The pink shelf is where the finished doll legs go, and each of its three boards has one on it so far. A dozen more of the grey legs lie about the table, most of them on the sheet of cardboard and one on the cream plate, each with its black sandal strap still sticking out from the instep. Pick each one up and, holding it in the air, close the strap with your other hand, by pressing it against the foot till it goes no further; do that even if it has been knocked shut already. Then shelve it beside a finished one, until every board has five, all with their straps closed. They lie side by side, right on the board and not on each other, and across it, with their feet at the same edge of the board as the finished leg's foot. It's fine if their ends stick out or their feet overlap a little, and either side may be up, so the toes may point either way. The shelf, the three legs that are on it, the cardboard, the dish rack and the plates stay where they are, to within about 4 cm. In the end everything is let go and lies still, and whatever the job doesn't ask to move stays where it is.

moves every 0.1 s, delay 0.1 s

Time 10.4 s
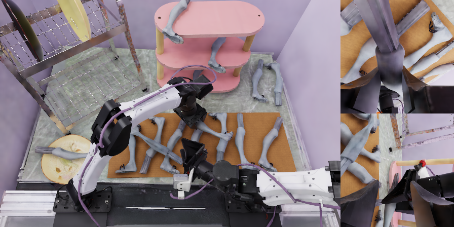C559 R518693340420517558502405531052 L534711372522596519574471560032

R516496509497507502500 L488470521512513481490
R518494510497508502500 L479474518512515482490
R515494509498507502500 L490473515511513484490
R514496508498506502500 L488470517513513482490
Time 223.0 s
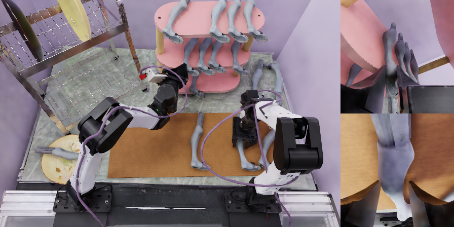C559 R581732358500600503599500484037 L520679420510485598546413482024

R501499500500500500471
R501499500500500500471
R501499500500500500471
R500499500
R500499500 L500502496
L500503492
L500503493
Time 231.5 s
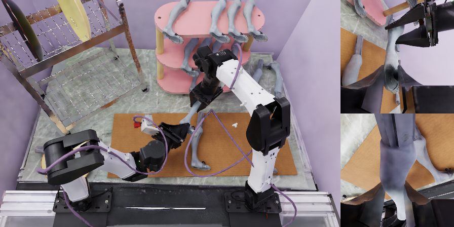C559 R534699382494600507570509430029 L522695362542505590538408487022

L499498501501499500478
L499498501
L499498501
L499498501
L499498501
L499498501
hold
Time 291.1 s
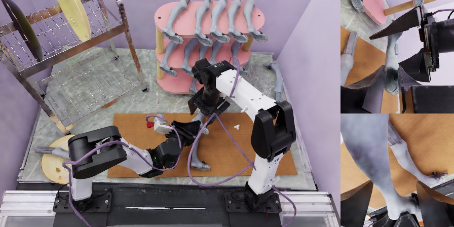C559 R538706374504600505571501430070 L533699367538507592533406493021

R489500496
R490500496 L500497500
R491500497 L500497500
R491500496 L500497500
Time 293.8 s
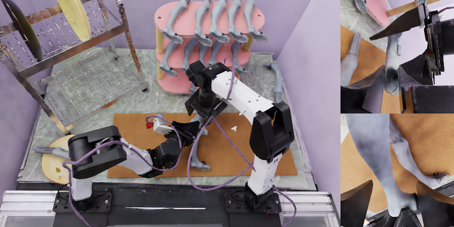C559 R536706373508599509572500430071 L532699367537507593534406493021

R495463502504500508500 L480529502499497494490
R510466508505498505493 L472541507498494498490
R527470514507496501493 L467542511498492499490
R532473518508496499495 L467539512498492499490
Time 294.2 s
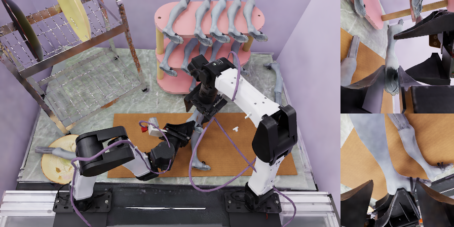C559 R533698372500600510572507431067 L527701368535501594522403492021

R543479522509495497494 L473533515497493502490
R548485523509493495495 L481522517498493503490
R553490524509491493500 L487515518498494504490
R543494519507492493500 L491518513497495506490
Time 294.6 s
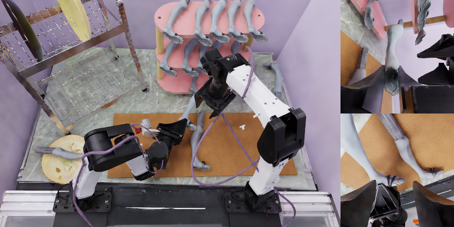C559 R543694376499599513573510432060 L521704373529498596518402493021

R544499518507492492500 L495518515497496508490
R547503519507491491500 L498518517497496509490
R556505522507491490500 L498517521496496510490
R548502520508493491500 L498522516496497511490
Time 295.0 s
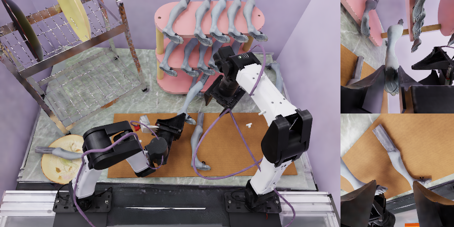C559 R552695379500599515577509437060 L520701377524496597515401492021

R547502521508493490492 L499525515495497513490
R548503521508491490492 L500526514495498514490
R555504524508491489494 L501524518495498514490
R549502521508494490500 L500526515495498514490
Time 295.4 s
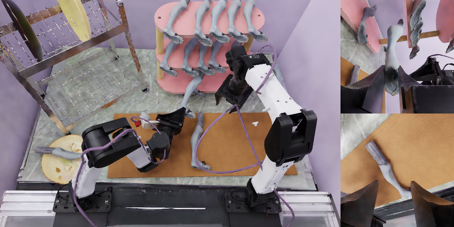C559 R563697383503598518580508441052 L520699382521495598515401492021

R548503521508493489500 L499529514494498514490
R548504522508492489500 L501530513494499515490
R555505525508491488500 L501531516494498515490
R549503522507494489500 L500531513494499515490
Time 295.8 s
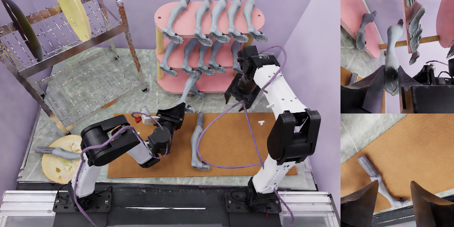C559 R573699386505597522584507446052 L519698387518495598516402492021

R549504524506493488500 L499535513494499515490
R548507526505492488500 L500537514493499515490
R555511530505492487500 L500538516493498515490
R549510526504494488500 L501537513493499514490
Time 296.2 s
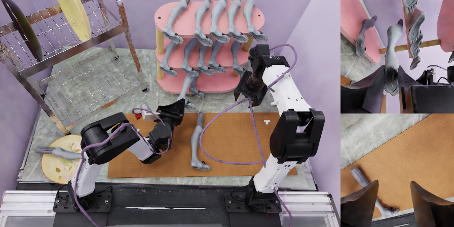C559 R583700391508596527587506451052 L519698391515495599518402492021

R548508530505494488500 L500537513493499515490
R547505533506492487500 L501538514493499515490
R553506539506492487500 L501537517493498515490
R547502535506494488500 L500537513493499514490
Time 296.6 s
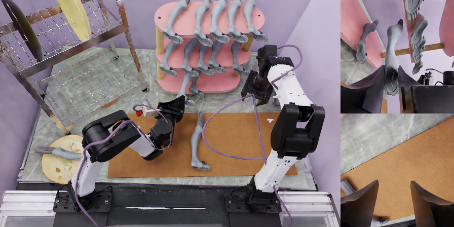C559 R592705395511595527590502456052 L519698395513495599519402493021

R547498539508494487500 L500538513493499515490
R547497541508493486500 L501538514493499515490
R552497547508493485500 L502537517493499515490
R547498539507495487500 L501536513492499514490
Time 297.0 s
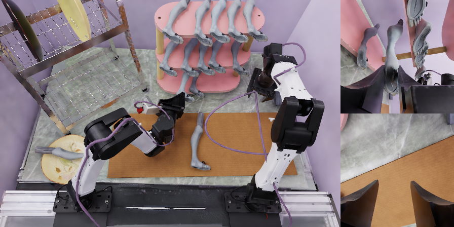C559 R599708403514594531592499461052 L519698399511495599521402493021

R547499538507495487500 L501537513492499514490
R547498539507494486500 L501538514492499514490
R551498548508493485500 L502537517492499514490
R546497540507495487500 L500538514492499514490
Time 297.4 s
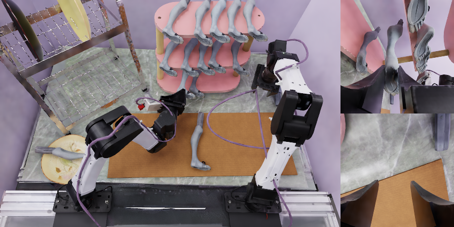C559 R607710411517592534594495467052 L520698403509496599522403494021

R547499538506495487500 L500539513492499514490
R548498538506495486500 L501540513492499514490
R552498546508493485500 L503541516491499514490
R546498536507495487500 L501540513491499514490
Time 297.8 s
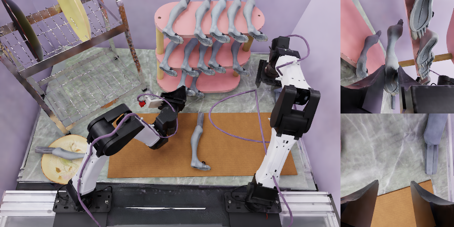C559 R614713421520590538596491472052 L520699407507496600524403494021

R548499534506495487500 L501540513491499514490
R550498536507495487500 L501541513491499514490
R552497543508494486500 L502542515491499514490
R547498534507495487500 L500542513491500514490
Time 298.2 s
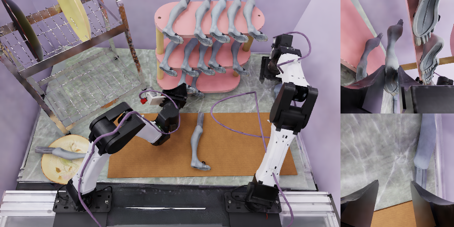C559 R621715430522588543597486478052 L521700411506497600525403496021

R543499529506496488500 L499542511491500514490
R540497525506496489500 L500541510491500513490
R539494527507496489500 L501540509491500513490
R539494524507497490500 L501540508491500513490
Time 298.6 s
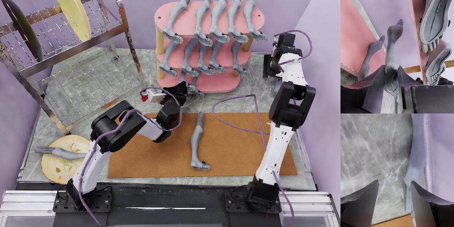C559 R627718436524586546597482483052 L521701414504498600527404497021

R536495521506498491500 L500540507491500512490
R534494519506498491500 L500540506492500512490
R532493518506499492500 L500539506492500512490
R531494516506499492500 L499539505492500512490
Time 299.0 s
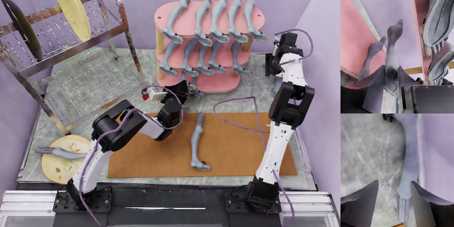C559 R630719440525584548597479485052 L521702416504499600528404497021

R532493517506499492500 L499537505492500512490
R532494516506499492500 L499537505492500512490
R530493514506500493500 L499537504492500511490
R527493511505500493500 L499538503492500511490
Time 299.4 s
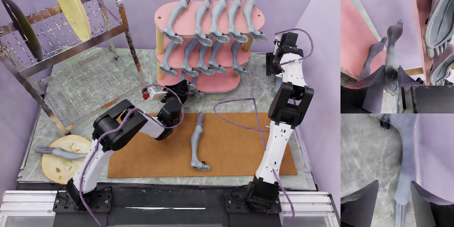C559 R632720442526583550597477487052 L522702417504499600529404498021

R526491510505501494500 L499538502492500511490
R525491510505501494500 L498537502492500511490
R525491509505501494500 L498537502492500511490
R525492508504501494500 L498533502492500510490
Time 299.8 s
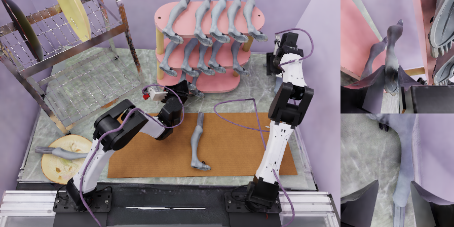C559 R633720443526582550596477487052 L522704417504500600531405499021

R522493507504501495500 L498524501494500508490
R516495505503501496500 L499511500497500504490
R507497503502500497500
R501498502 L501497500
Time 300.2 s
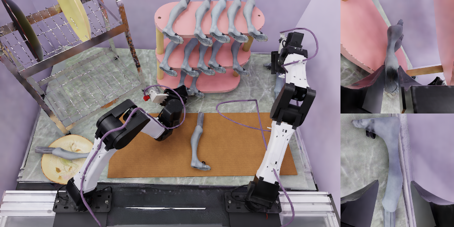C559 R639718445529580553596474486052 L521712417504507600539408505021

L501497500
R498501499 L501497500
R497502498 L500498500
R497502497
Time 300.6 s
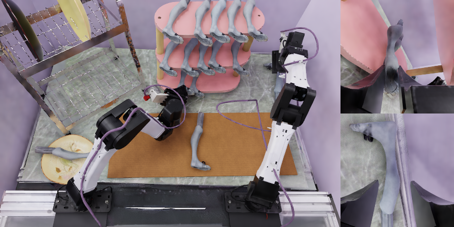C559 R640718445530578554595473486052 L521712418504507600539408505021

R498502497 L500498499
R498502497 L500498499
R499501497
R499499498
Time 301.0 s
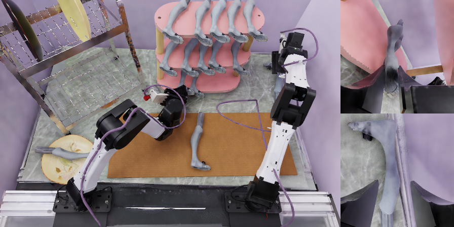C559 R640719445531579554595473486052 L521712418504507600539408505021

R499499498
R499496500
R499496500
R500495500
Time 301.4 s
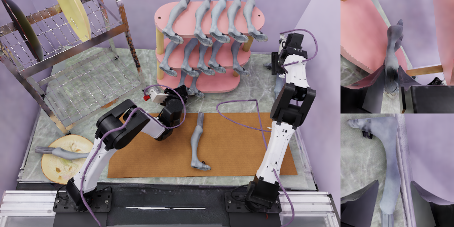C559 R640720444530579553595473486052 L521712418504507600538408505021

R500495500
R500495500
R500495500
R500496500
R500496500
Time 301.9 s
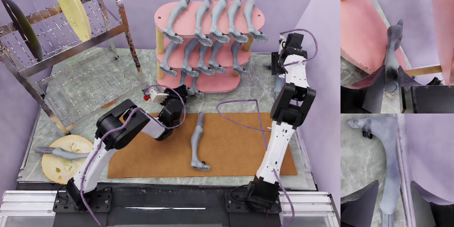C559 R640720444530579553595473486052 L521711418504506600538408504021

R500496500
R500507502500501500500 L499505501
R500516503501502500500 L499509502
R500519503 L499510502501501500490
R502523505 L500516504
R504518508 L500519505
R506516511 L499517506
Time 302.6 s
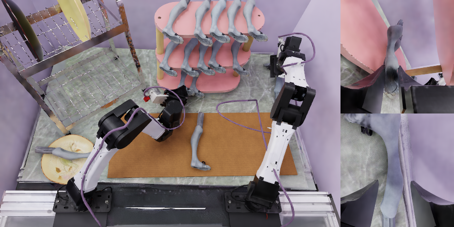C559 R640723444531580552595473486052 L521714418504505600537407503021

R506520510 L499512506
R506524508 L500506507
R506527508 L502503507501500500490
R506529508 L502504507
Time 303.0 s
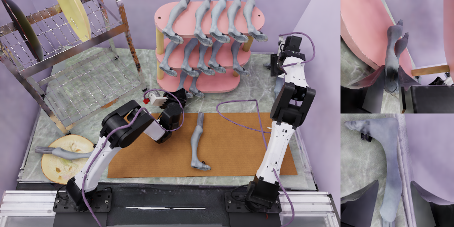C559 R640723446531578554595472485052 L521718418504506600538408504021

R505526507 L501504505
R505521507 L500506505
R505516507 L500506505
R505515507 L500505505
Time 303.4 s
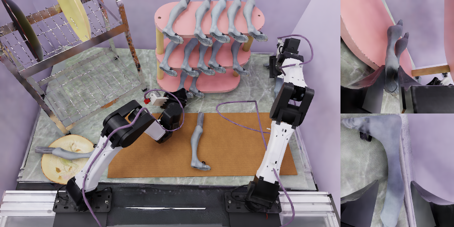C559 R640727446531579553595472485052 L521719419504506600538407504021

R505515507 L500504505
R504515507 L500502505
R504515505 L500502505
R502512501 L500502504
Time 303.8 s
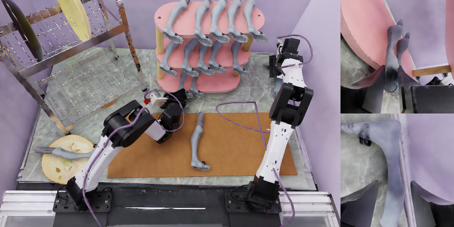C559 R641728447531578554595472485052 L521720419504506600538407504021

R502505500 L500502504
R502499500 L500502503
R502499500 L500501502
hold
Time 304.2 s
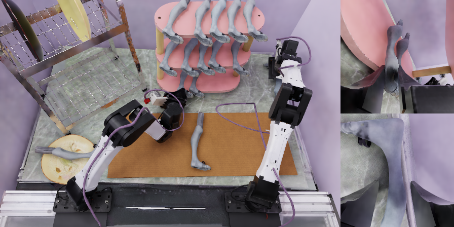C559 R641730447531579553595472485052 L521720420504505600538407504021

hold
hold
hold
hold
R499501500499500500460 L500501500499500500539
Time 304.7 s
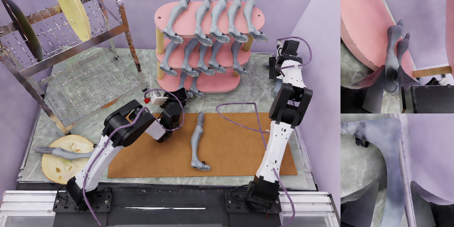C559 R642730447531579553595473484052 L521720420504505600538408503021

R499502500500500500460 L500501500499500500539
R499503500499500500460 L500505500496500501535
R498504498499500500478 L500509500492500502500
R499503498499500500479 L499513500489500502500
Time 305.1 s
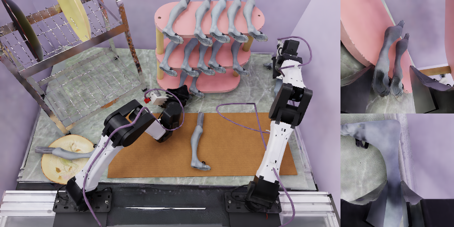C559 R642730448532578554595473484021 L521720420504506600538408504059

R498503498499500500480 L499512500490500502500
R498504498499500500480 L498510500488500502500
R498503498 L498510500486500503500
R499503498 L498508500486500503500
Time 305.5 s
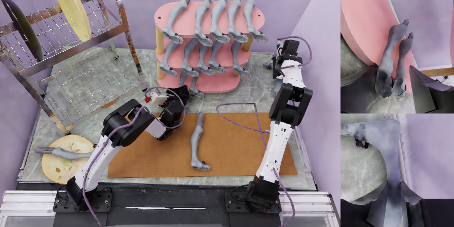C559 R642730448532578554595473484021 L522722421504511599537408509059

R499504498 L498505500488500503500
R499503498 L498503499491500502500
R499503498 L497501498493500502500
R499503498 L497500497495500502500
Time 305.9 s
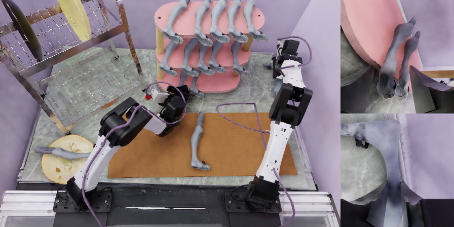C559 R642730448532578554595473484021 L522723422504519598539409516059

R499503498 L497500497496500501500
R499503498 L497499496496499502500
R498503497 L497499496496499501500
R498503497 L497499497497499502500
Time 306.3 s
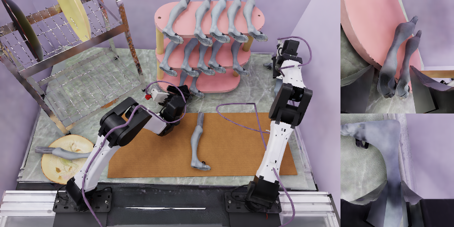C559 R642730448532578554595472484021 L522724422504521598539410517059

R498504497 L498498497
R498503497 L498498498
R498503497 L499498499
R498504497 L499499499
